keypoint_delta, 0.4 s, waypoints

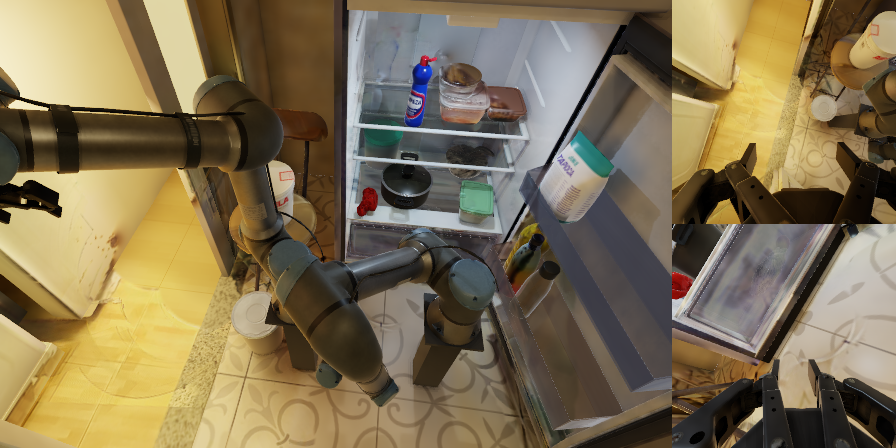R 74 1265 618, 32 47 82, 45 69 -57, 34. L -565 536 470, 0 95 33, 99 -4 13, 88. Camera 1384, 0 77 64, 100 0 0

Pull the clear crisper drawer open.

R552465645544449499515479510 L500500500500500500500500500
